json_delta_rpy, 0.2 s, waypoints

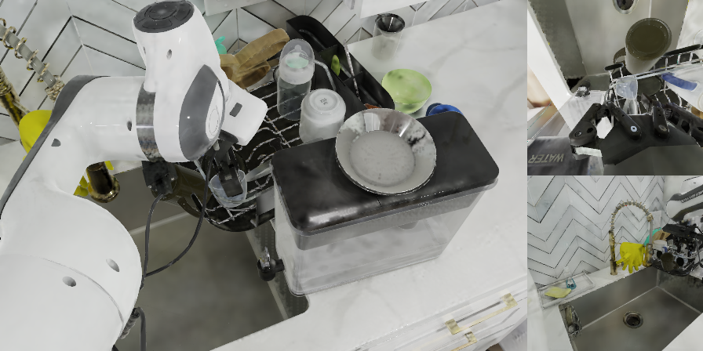R 668 284 131, 13 -11 -99, 73 68 2, 61. Camera 259 7 832, 51 27 -82, 46 -89 -1

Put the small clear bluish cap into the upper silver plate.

{"arm": {"position": {"x": -3.7, "y": 0.8, "z": -13.7}, "rotation": {"roll": 1.0, "pitch": 0.0, "yaw": -1.4}}}
